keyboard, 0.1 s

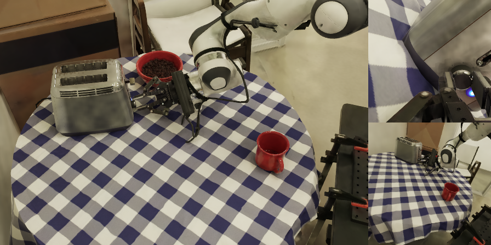R -147 883 935, -95 28 -12, -29 -73 62, 25. Camera 933, 0 72 69, 100 0 0

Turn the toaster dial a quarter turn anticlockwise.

> s1 z20
